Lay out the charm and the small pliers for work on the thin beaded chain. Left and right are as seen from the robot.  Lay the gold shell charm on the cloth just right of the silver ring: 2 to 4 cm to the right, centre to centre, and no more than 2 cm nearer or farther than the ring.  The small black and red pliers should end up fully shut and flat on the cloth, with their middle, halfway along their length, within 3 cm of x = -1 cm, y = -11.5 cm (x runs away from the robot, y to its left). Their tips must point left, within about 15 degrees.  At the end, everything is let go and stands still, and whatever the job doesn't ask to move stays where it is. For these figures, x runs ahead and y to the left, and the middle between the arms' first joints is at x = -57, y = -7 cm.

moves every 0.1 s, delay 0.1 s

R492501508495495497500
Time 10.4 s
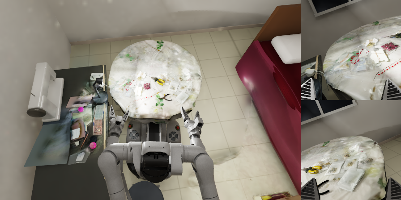C563 R576795384501532595594531488119e574761219 L447796388503534594594530486119e459762223

R483502516489491493500
R477497522488488491500
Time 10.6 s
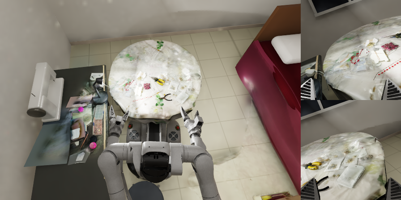C563 R575797385499539592595529489119e578767224 L447796388503534594594530486119e459762223

R476493524490487490500e556565604
R479492527490486489500e571539617
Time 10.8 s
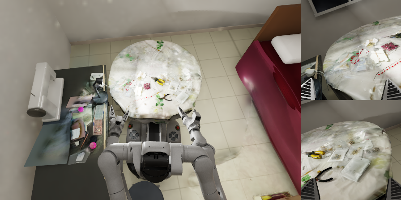C563 R570798388493548588597525494119e586780238 L447796388503534594594530486119e459762223

R482494528489486488500e597494617
R484494530488485486460e617437613
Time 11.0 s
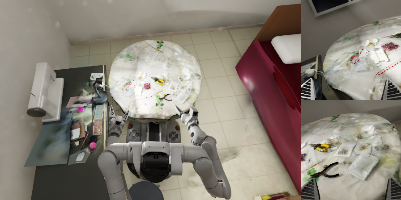C563 R565798391488554583598522500119e599785256 L447796388503534594594530486119e459762223

R485495530487486486460e609394608
R483501527485486486460e582376605
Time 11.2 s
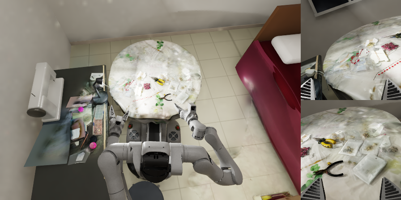C563 R562797396484560578598517507088e617777272 L447796388503534594594530486119e459762223

R483502528484486485460e553373606
R476500529484484486464e520422615
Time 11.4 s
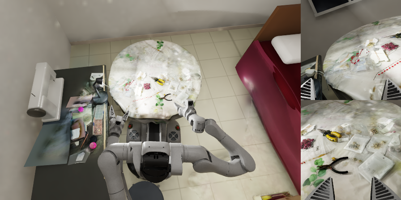C563 R557799398480569570598513515055e630762286 L447796388503534594594530486119e459762223

R502488532493493487488e506450579
R498482536492492488500e497460580
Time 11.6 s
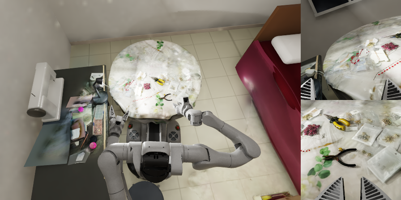C563 R552803400479576561597509522029e634751301 L447796388503534594594530486119e459762223

R493480540489489486500e490442594
R488480544485485485500e479429607
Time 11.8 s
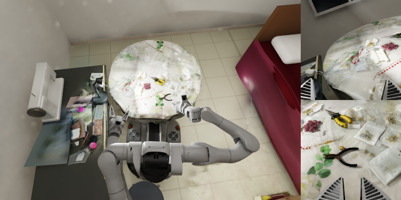C563 R551804402478579558597508524029e634749308 L447796388503534594594530486119e459762223

R484480546482482482500e467419618
R481481548480478479500e453412627
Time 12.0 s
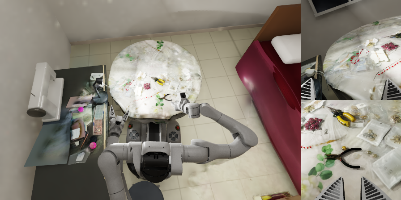C563 R548805405476581553596511527029e632748316 L447796388503534594594530486119e459762223

R481484549478475475500e438405631
R483486550478472471500e423398630
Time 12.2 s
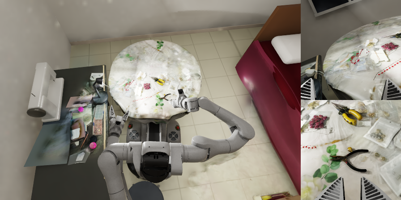C563 R544806407474584547594513530029e630747324 L447796388503534594594530486119e459762223

R489488550479471469500e409397623
R496489551480472468500e395403610
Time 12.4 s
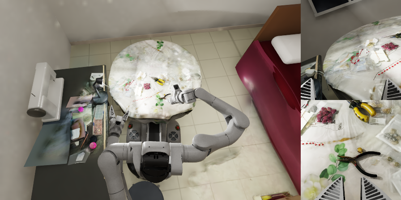C563 R537810411473592530590513542029e620739343 L447796388503534594594530486119e459762223

R502490550483475470500e386417589
R503493541486479475500e389419563
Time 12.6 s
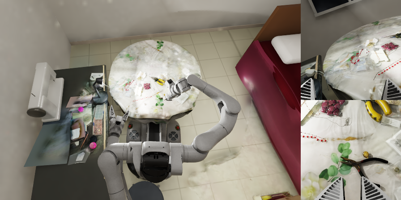C563 R536810416479596520585509551029e611732354 L447796388503534594594530486119e459762223

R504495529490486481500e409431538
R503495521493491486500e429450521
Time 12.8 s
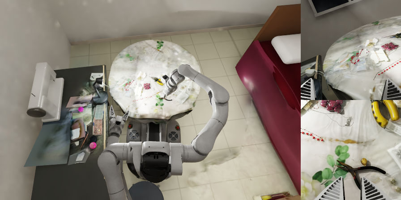C563 R535812421487599509580505560029e597722364 L447796388503534594594530486119e459762223

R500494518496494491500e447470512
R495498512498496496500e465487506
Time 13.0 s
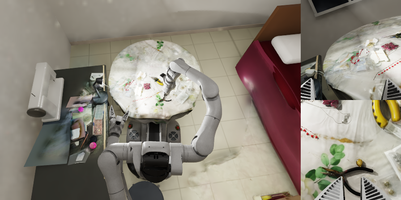C563 R537812424495600504577502564029e586714368 L447796388503534594594530486119e459762223

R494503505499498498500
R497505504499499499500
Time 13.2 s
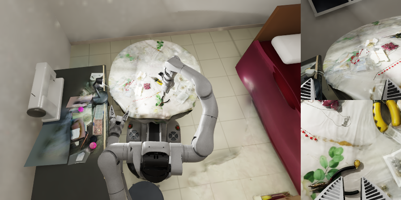C563 R536812426497600502575501566029e580712369 L447796388503534594594530486119e459762223

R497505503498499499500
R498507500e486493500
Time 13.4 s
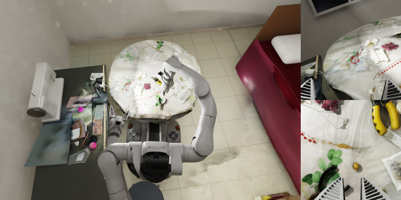C563 R535813428497600502575501566029e577712370 L447796388503534594594530486119e459762223

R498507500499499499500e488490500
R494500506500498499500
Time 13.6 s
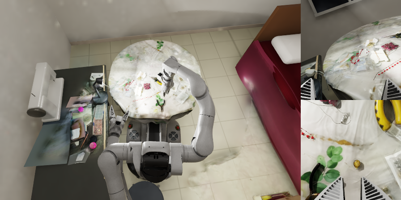C563 R536815426499600499575502566029e575712370 L447796388503534594594530486119e459762223

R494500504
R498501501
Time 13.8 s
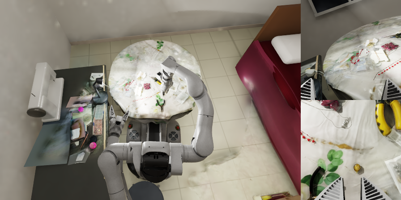C563 R534815428498600500574501567029e572711370 L447796388503534594594530486119e459762223

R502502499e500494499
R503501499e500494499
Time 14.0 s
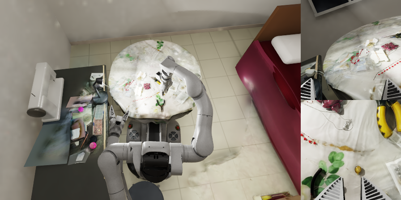C563 R534815428499600499574501567029e571711370 L447796388503534594594530486119e459762223

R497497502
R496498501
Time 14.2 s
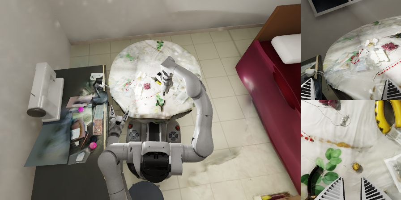C563 R535816428499600499574501567029e571710370 L447796388503534594594530486119e459762223

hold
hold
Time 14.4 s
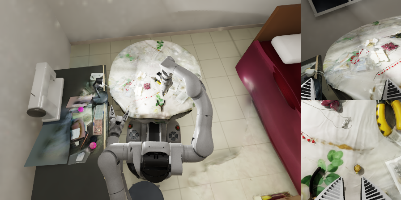C563 R534815428499600499574501568029e571710370 L447796388503534594594530486119e459762223

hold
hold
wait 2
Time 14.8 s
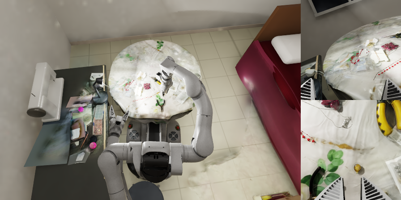C563 R534815428499600499574501567029e571710370 L447796388503534594594530486119e459762223

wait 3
R499502501
R499503503500499500500
R500505504
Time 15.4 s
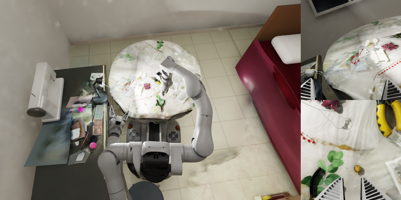C563 R534815428499600499574501568029e571710370 L447796388503534594594530486119e459762223

R501505502e496492499
R500505502500499500500e495490498
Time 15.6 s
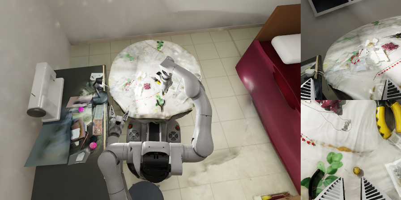C563 R534816429499600499574502568029e570710370 L447796388503534594594530486119e459762223

R496500507
R496501506501498501500
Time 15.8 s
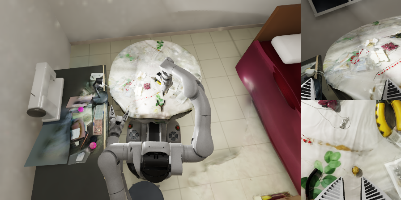C563 R534817429499600499573502568029e569708370 L447796388503534594594530486119e459762223

R500502504
R501504502
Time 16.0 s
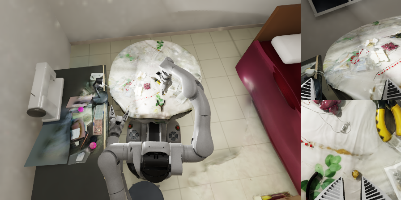C563 R533817431498600500572502569029e568708370 L447796388503534594594530486119e459762223

R501506502499499499500e491498499
R501507503e489498499
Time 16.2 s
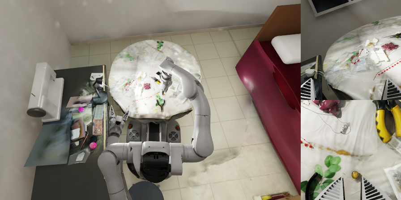C563 R534818431498600499572502569029e568708370 L447796388503534594594530486119e459762223

R495501504501498500500
R496501503
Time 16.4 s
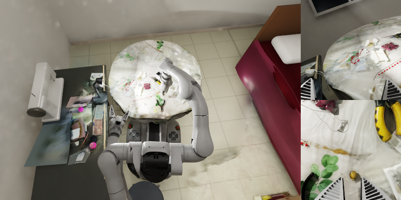C563 R533819432499600499572502570029e565708370 L447796388503534594594530486119e459762223

R500504503
R500506503
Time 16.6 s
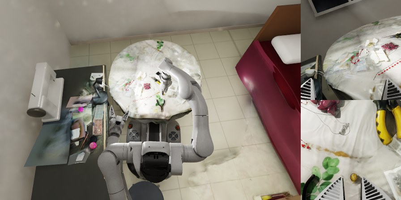C563 R533819432498600499571502570029e565708370 L447796388503534594594530486119e459762223

R501505501
R501506500
